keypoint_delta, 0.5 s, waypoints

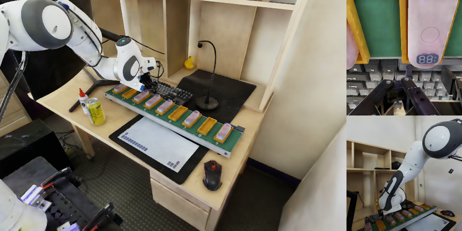R -128 591 936, 24 91 34, -79 -1 61, 46. Camera 632, -1 64 77, 100 1 0

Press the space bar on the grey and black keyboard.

R494458495504499499505501499
